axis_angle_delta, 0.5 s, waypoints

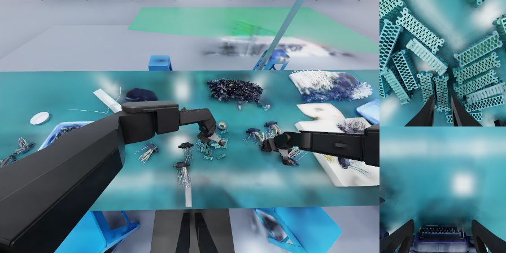R 416 -444 18, 1 -1 -100, 2 100 -1, 68. L 468 -82 32, -6 -13 -99, -74 67 -4, 20. Base. Camera 219 25 628, 50 0 -87, 0 -100 0

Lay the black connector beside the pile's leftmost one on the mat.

right position: -0.9 -0.2 0.7; rotation: 0.35 0.84 -0.41 1.1; gripper: 7.9
left position: 0.0 0.0 0.0; rotation: -0.06 -1.00 0.02 0.1; gripper: 2.1
base: 0.0 0.0 0.0
